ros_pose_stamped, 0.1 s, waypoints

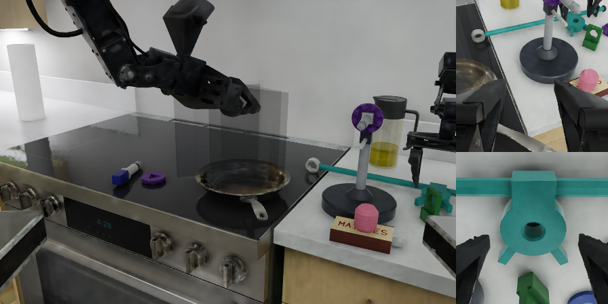R 501 -440 46, -1 0 -100, -51 -86 0, 75. L 347 -21 255, 57 -76 -31, -80 -60 0, 41. Camera -290 7 397, 94 0 -33, 0 -100 0
right_pose: {position: {x: 0.5011, y: -0.4403, z: 0.0457}, orientation: {x: 0.965, y: -0.262, z: -0.005, w: 0.001}}
right_gripper: {position: 0.0752}
left_pose: {position: {x: 0.3467, y: -0.0215, z: 0.2554}, orientation: {x: 0.726, y: -0.360, z: 0.524, w: 0.262}}
left_gripper: {position: 0.0406}

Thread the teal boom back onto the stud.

right_pose: {position: {x: 0.5013, y: -0.4399, z: 0.0459}, orientation: {x: 0.965, y: -0.262, z: 0.001, w: 0.001}}
right_gripper: {position: 0.0753}
left_pose: {position: {x: 0.3467, y: -0.0213, z: 0.2555}, orientation: {x: 0.725, y: -0.360, z: 0.526, w: 0.260}}
left_gripper: {position: 0.0403}
